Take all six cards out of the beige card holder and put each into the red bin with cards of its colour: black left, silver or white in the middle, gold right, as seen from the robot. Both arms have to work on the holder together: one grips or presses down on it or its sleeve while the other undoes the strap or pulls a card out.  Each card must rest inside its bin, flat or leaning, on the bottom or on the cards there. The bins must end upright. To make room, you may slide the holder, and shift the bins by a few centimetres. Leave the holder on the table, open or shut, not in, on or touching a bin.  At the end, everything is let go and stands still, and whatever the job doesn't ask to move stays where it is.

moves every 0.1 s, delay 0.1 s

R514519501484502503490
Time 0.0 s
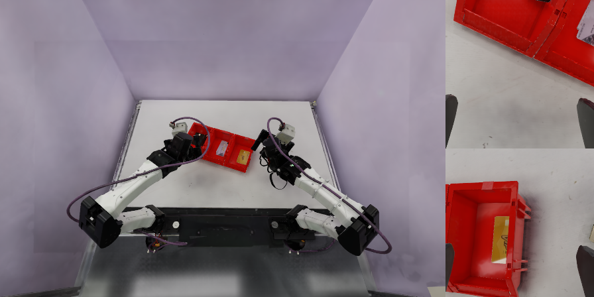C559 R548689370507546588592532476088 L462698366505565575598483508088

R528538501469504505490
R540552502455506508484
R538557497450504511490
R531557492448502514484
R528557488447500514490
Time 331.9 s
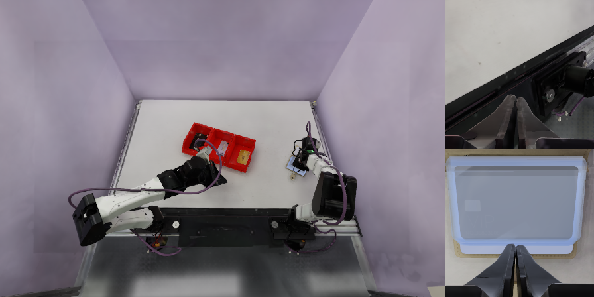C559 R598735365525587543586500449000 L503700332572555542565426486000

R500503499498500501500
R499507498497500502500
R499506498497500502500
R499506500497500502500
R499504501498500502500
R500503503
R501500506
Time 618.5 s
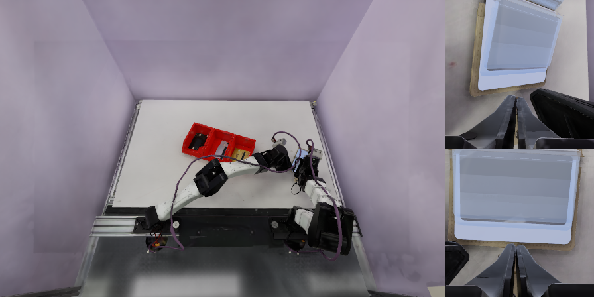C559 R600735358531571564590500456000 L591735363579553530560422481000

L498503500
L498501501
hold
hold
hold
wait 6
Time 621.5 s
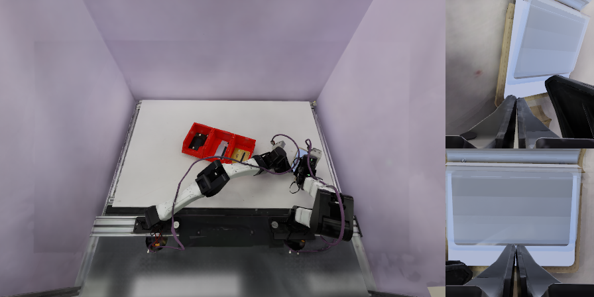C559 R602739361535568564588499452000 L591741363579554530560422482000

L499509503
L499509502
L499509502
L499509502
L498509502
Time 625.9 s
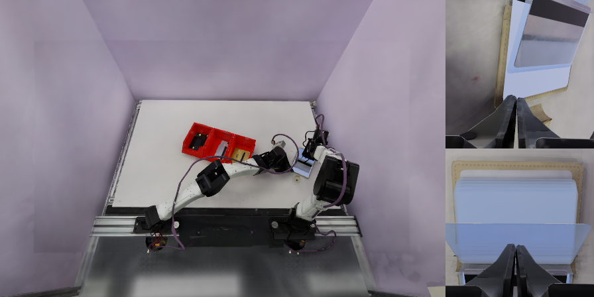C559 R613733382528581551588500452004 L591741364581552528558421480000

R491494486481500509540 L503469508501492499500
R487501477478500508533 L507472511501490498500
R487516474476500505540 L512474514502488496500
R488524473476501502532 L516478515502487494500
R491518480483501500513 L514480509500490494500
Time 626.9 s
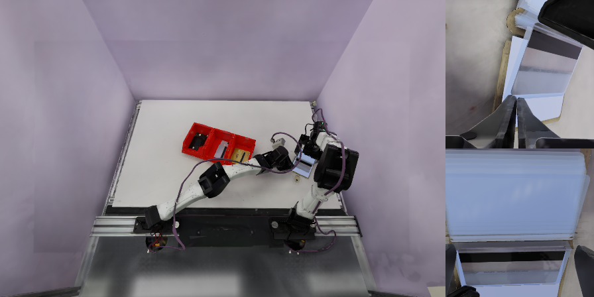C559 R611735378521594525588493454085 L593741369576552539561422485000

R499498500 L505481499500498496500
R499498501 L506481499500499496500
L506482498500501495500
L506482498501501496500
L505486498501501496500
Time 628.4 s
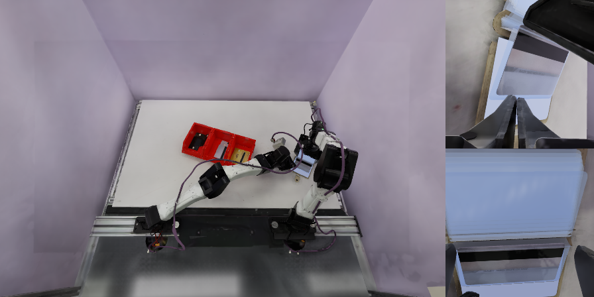C559 R611735378523594524588490453085 L595738369576550541559420488000

L500496500
L499498501
hold
L499503500
L499504500
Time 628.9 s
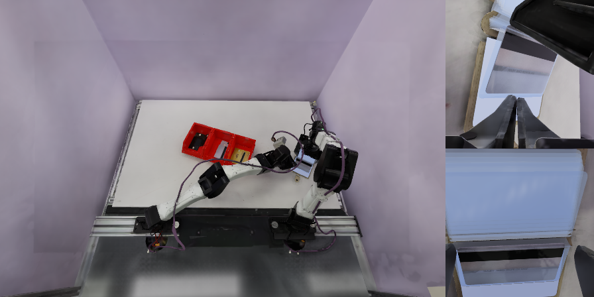C559 R611735378523594524588490453085 L595736369577549541558420487000

L499503500
R500500501 L499504500
R500501502 L499503500
R501502503 L499503500
R501503503 L499503500
R500504503499500501500 L499503500
R500506502 L499503499
R500507501 L499503500
R499510498497500502500 L499503500
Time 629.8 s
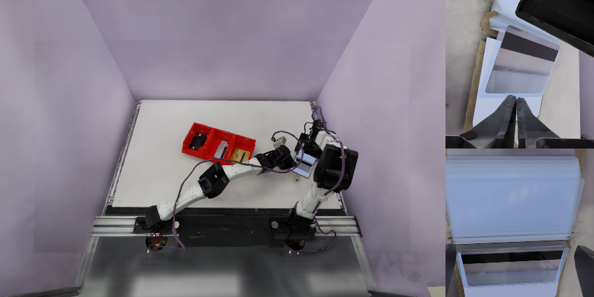C559 R612734379524594526588491453085 L595736369577549541558420487000

R499512497497500502500 L499503500
R499513498497500502500 L499503499
R499512498497500502500 L499503499
R499512498497500502500 L499503500
R499511498497500502500
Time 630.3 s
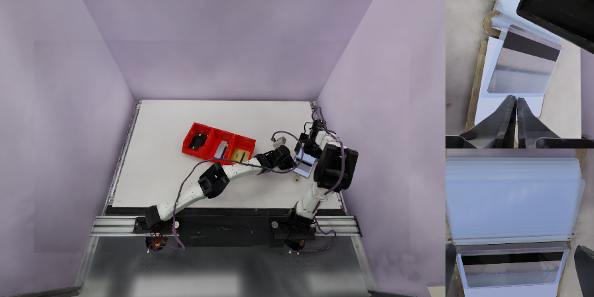C559 R612734379524594525588491453085 L595736369576550541559420487000

R499510498497500502500
R499510498498500502500
R499509498
R499505498
R500503498
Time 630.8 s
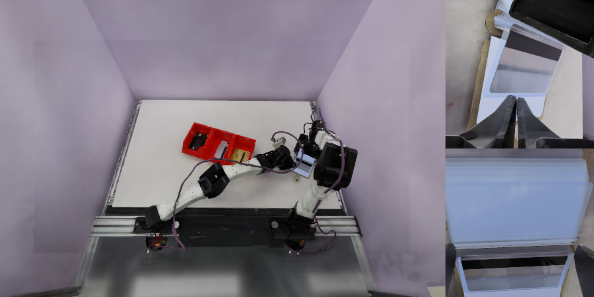C559 R611736379522595524588491453085 L595736369576550541559420487000

R501502499
R501502499
R501502499
R501502499
R501502499
R500501499
hold
hold
R500501498
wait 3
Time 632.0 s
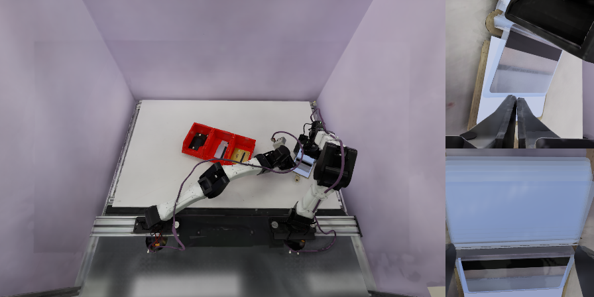C559 R611737379522595524588491454085 L595736369576550541559420487000

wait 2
R500500500
R500501500
R500501499499500500500
R499501498
R499501498
R499501497
R499501496
R499501495
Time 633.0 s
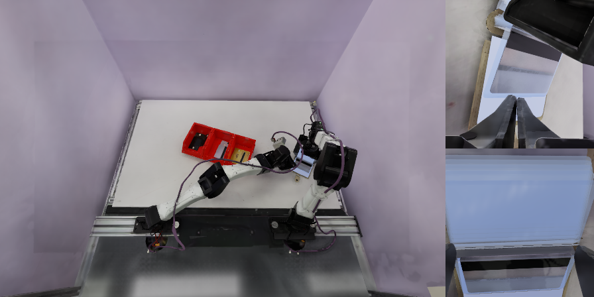C559 R611737378521595523588491454086 L595736369576550541559420487000

R499500496
R499500497
R500499498
R500498498
R500498499
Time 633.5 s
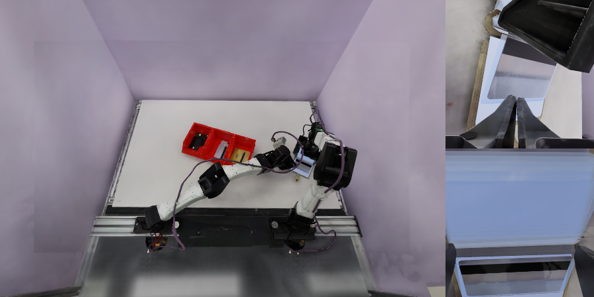C559 R611738377521595523588491454086 L595736369576550541559420487000

R500498499
R500498499
R500498499
R500498499
R501497499
R501497500
R501497500
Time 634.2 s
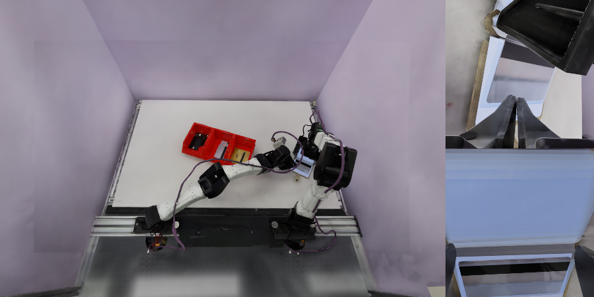C559 R610739377521595522588491454086 L595736369576550541559420487000

R500497500
R501498500
hold
hold
hold
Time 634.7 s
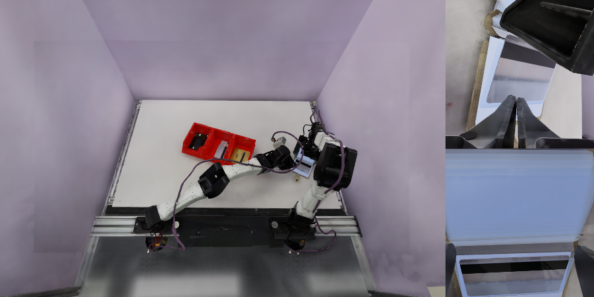C559 R610738377521595523588491453086 L595736369576550541559420487000

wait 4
R500501501499500500500 L500501498
R500501500 L500502497
R500502500 L500503496
R500503501499501501500 L500504495
R500502501 L500506494
R500502501 L500506492
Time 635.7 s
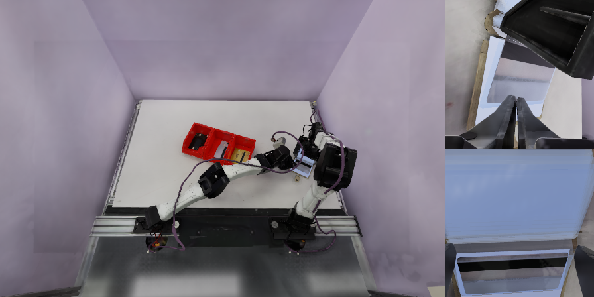C559 R610738376522595522588491453086 L595736369576550541559420487000

R500502502 L501504492
R500502502 L502500493
R500502503 L502496495
R500503502 L502495497
R499503501 L501496497
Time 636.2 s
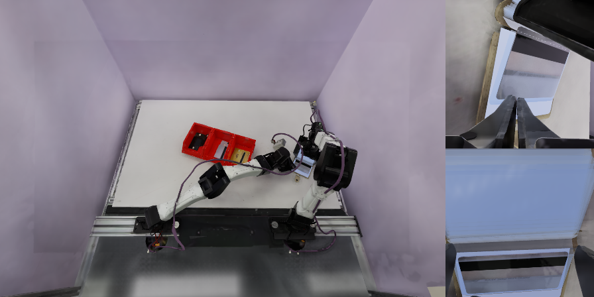C559 R611738377522595522588491453086 L595739368576551540560421488000

R499503500 L501496497
R499502500 L501496497
L502495499
L501496500
hold
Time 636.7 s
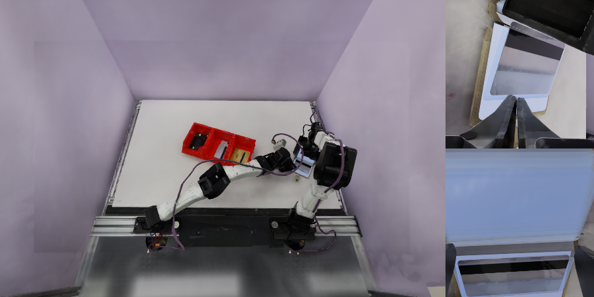C559 R610738377521595521588491453086 L595738367577550540559420487000

L499501502
L499502502
L499503501
L499502501
L499502501
L499502501
L499502501
L499502500
L499502501
L499502500
L499502500
L499502500
L499502500
L499502500
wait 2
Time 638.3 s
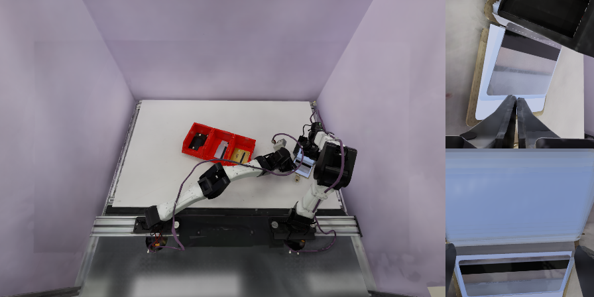C559 R610738377521596521588491453086 L595737367577549541559420487000

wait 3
L501502501
L501504501
L502506502
L502508502
L501512500
L500516499
L498521498
L496525497
L496523497
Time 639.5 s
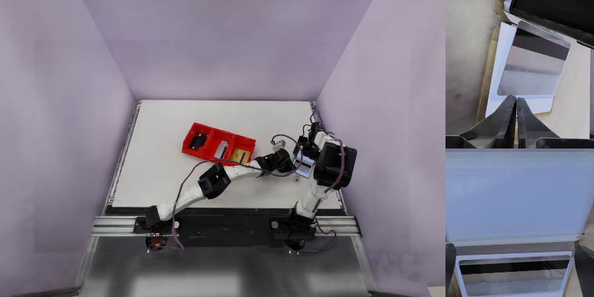C559 R610738377521595521588491453086 L595740367577549541558420487000

L495523497
L493528497499500504500
L492532496498500506500
L492532496498501507500
L490536496497500508500
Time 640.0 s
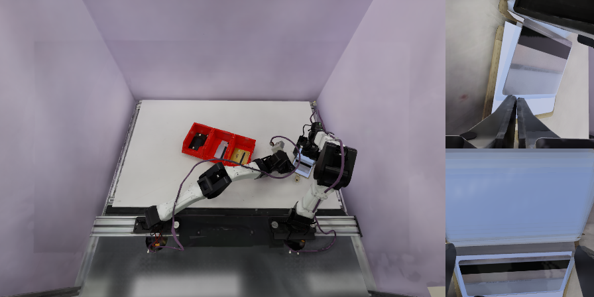C559 R610738377521595521588491453086 L594741366578546541555418486000

L489539496497500509500
L489542495497501510500
L488544495496501511500
L487547494496501511500
L486550493496501512500
L486550493496501512500
L486550493496501512500
L486550493496501512500
L486550493496501512500
L486549494496501512500
L486548494496501512500
L486548494496501512500
L486548493496501512500
L486548493496501512500
L489537495496501511500
L492526497497501509500
L494515499497501508500
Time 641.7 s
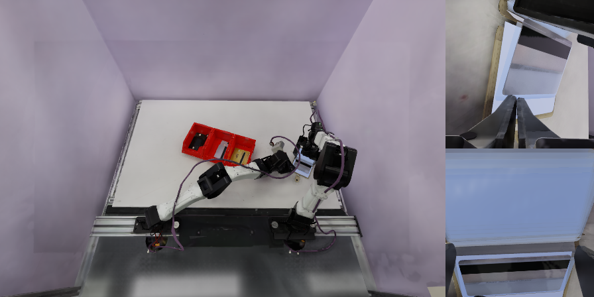C559 R610738377521595521588491453086 L594741366579546542555418486000

L498504500498501507500
L501494501499501505500
L505483502500501501500
L507483503
L508484503502501497500
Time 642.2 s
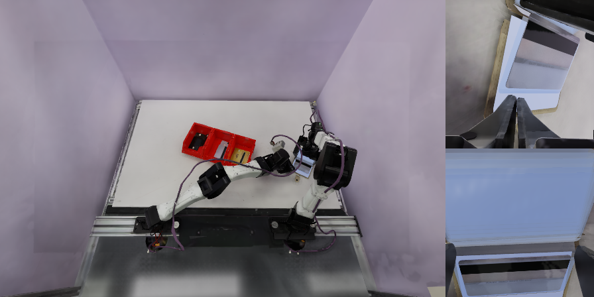C559 R610738377521595521588491453086 L593740366575552540561421489000

L509488503502501497500
L508491503502501497500
L508491503503501496500
L507492502503501496500
L508491502503501496500
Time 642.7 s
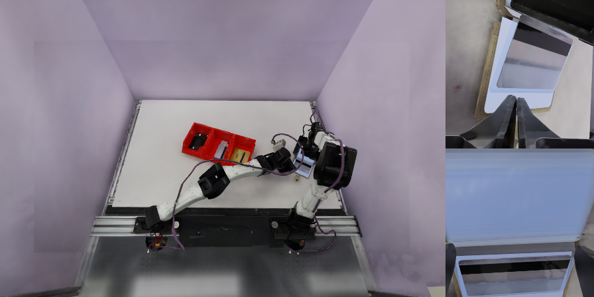C559 R610738377521595521588491453086 L594739366575553540562422489000

L507491503503501496500
L506491503502501496500
L504492502502501497500
L504492501501501497500
L504494500
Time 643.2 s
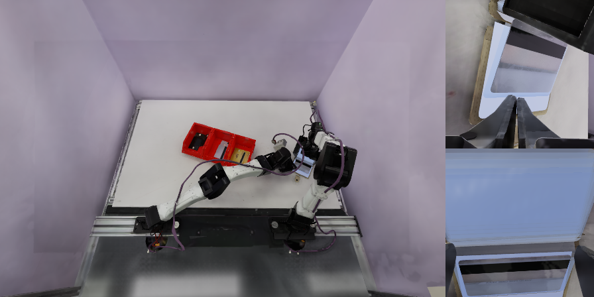C559 R610738377521595521588491453086 L595738367576551540560421487000

L502497500
hold
L499503499
L499503499
L499503499
L499503499
L499503499
L499503499
L499503499
L499503499
L499503500
L499503500
L499503500
L499503500
L499502500
L499502500
L499502500
L500504500
L500506501
L501507502
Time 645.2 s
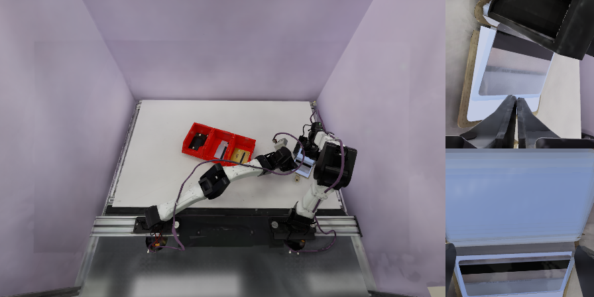C559 R610738377521595521588491453086 L596736367577549540558420486000

L502505503
L503500503
L503497504
L500502503
L498506502
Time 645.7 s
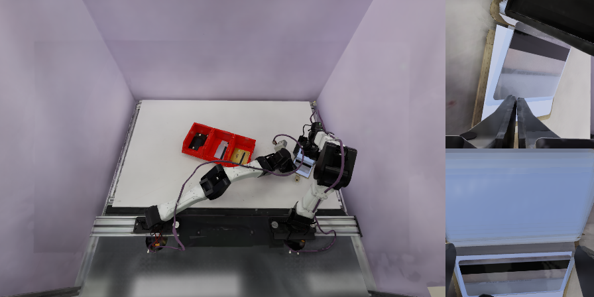C559 R610738377521595521588491453086 L596740367577550539559420486000

L496511501
L494515500
L491520499500498503500
L488524499499498505500
L486528498498498508500
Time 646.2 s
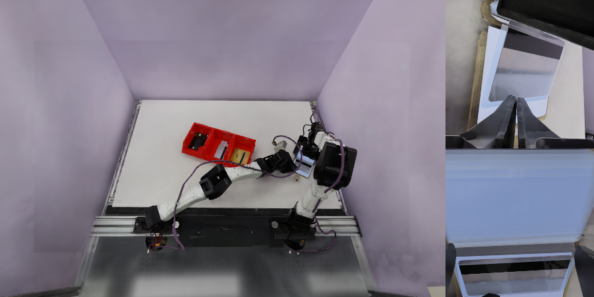C559 R610738377521595521588491453086 L598740366581544539553417484000

L485533497497498510500
L483537497496498512500
L482540497496498514500
L481542496495498515500
L480545496495498515500
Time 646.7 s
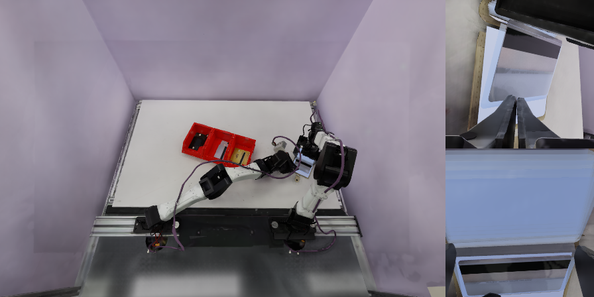C559 R610738377521595521588491453086 L598740366582542539551416483000

L479548495495498516500
L478550495495498517500
L478551495494498517500
L478551495494498517500
L478551495494498517500
L478551495494498517500
L478551495494498517500
L478551495494498517500
L478551495494498517500
L478551495494498517500
L478551495494498517500
R500500499 L478551495494498517500
R501500498 L478551495494498517500
R501500498 L478551495494498517500
R502500497 L478551495494498517500
R501500498 L478551495494498517500
R501500498 L478551495494498517500
R500500498 L478551495494498517500
L478551495494498517500
L478551495494498517500
L478551495494498517500
L478551495494498517500
L478551495494498517500
L478551495494498517500
L478551495494498517500
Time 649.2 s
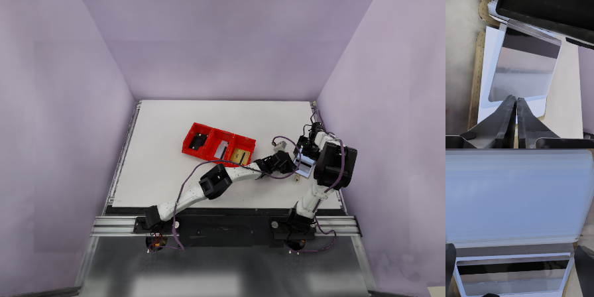C559 R611739377521595521587491452086 L598740366582541539551415483000

L478551495494498517500
L478551495494498517500
L478551495494498517500
L478551495494498517500
L478551495494498517500
L478551495494498517500
L478551495494498517500
L478551495494498517500
L478551495494498517500
L478551495494498517500
R501499499 L478551495494498517500
R501499499 L478551495494498517500
R502500499 L478551495494498517500
R503500500 L478551495494498517500
R502500500 L478551495494498517500
R502500500 L478551495494498517500
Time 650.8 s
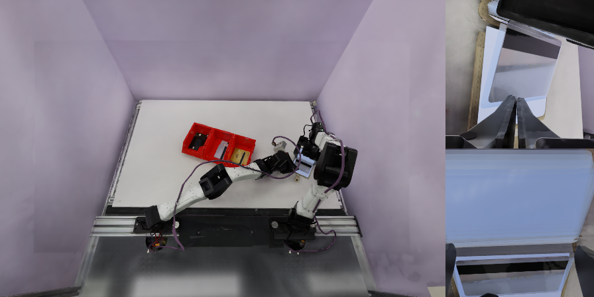C559 R611738377521595522588492453086 L598740366582541539551415483000

R502499500 L478551495494498517500
R502499500 L478551495494498517500
R502499500 L478551495494498517500
R502499500 L478551495494498517500
R502499500 L478551495494498517500
R502500500 L478551495494498517500
L478551495494498517500
R501499501 L478551495494498517500
R500500501 L478551495494498517500
R499499501 L478551495494498517500
R498499502 L478551495494498517500
R498499501 L478551495494498517500
R498499500 L478551495494498517500
L478551495494498517500
L478551495494498517500
L478551495494498517500
L478551495494498517500
L478551495494498517500
L478551495494498517500
L478551495494498517500
L478551496494498517500
R499501501 L478551495494498517500
R498502501 L478551495494498517500
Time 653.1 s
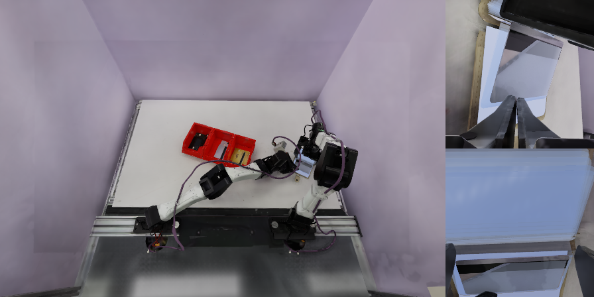C559 R611738376521595522588492452086 L598740366582541539551415483000

R498502501 L478551495494498517500
R498502501 L478551495494498517500
R498502500 L478551495494498517500
R498502500 L478551495494498517500
R498502500 L478551496494498517500
R498502500 L478551496494498517500
R498502500 L478550495494498517500
R498502500 L478551495494497517500
L478551495494498517500
L478551495494498517500
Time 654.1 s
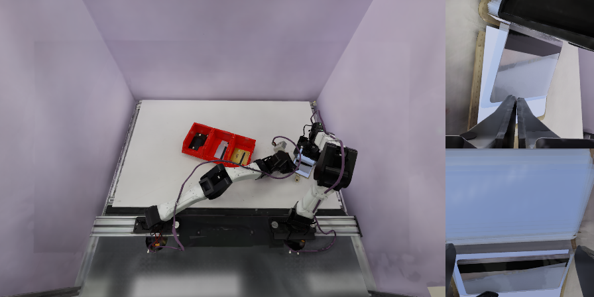C559 R611738376522595521587491452086 L598740366582541539551415483000

L478551495495498517500
R500500502 L478551496495498517500
R500500502 L478551495495498517500
R500500503 L478551496495498518500
R501500503 L478551495495498518500
R501500503 L478551496494498518500
R500500503 L478550496495498517500
R500500503 L479549496495498517500
R500500503 L479549496495498517500
R500500503 L478550496495498517500
R500500503 L478549496495498517500
R501500502 L479549496495498517500
R501500502 L478550496495498517500
R500500502 L478550496495498517500
R500500502 L478550496495498517500
R501500502 L478551495495498518500
R504500500 L478551495495498518500
R506500498501501500500 L478551496495498518500
R508500497 L478550496495498517500
R508500497 L478549496495498517500
R507500497 L478550496495498517500
R508499497 L478550495495498517500
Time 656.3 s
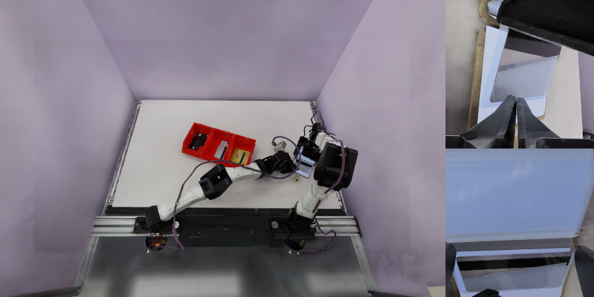C559 R610739376519596521587493452086 L598740366582541539550415483000

R508499497501501499500 L478551495495498518500
R508498496 L478551496495498518500
R508498496501501500500 L478551496494498518500
R508498496 L478550496495498517500
R508498496501501500500 L479549496495498517500
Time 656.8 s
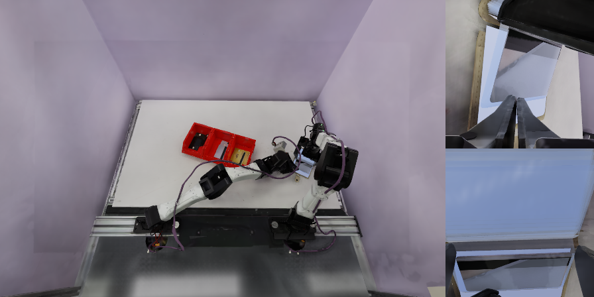C559 R611739376518596521587494452086 L598740366582541539550415483000

R508498496501501500500 L479549496495498517500
R508497496501501500500 L478550496495498517500
R508497496502501500500 L478549496495498517500
R508497496502502500500 L478549496495498517500
R507497496 L478550496495498518500
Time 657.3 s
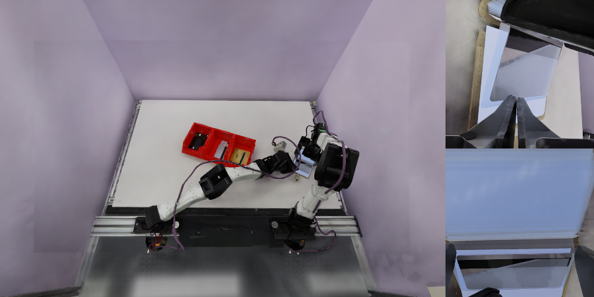C559 R611738376516596522587497451086 L598740366582541539550415483000

R507497495501501500500 L478551496495498518500
R507498495 L478550496495498518500
R507498495 L478549496495498517500
R507498495 L479549496495498517500
R507498495 L478549496495497517500
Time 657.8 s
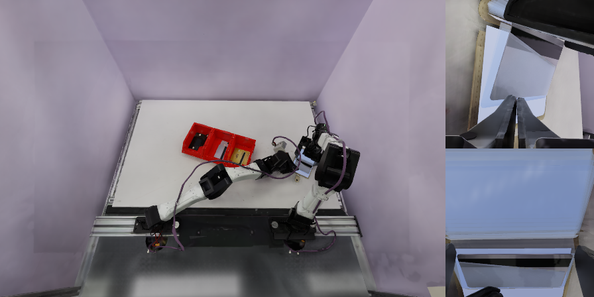C559 R611738376514596523587499451086 L598740366582541539550415483000

R507498495 L478549496495498517500
R508498495 L478549496495498517500
R508498495 L478550496495497517500
R508498495 L478550496495498518500
R508498495 L478551496495498518500
R508498495 L478550496495497518500
R508498495 L478549496495497517500
R508498495 L479549496495498517500
R508498495 L478549496495497517500
R508498495 L478550496495497517500
R508498494500501498492 L478550496495498517500
R508498494500501498492 L478550496495498517500
R508498494500501498493 L478550496495497518500
R509499494500501498494 L478550496495497518500
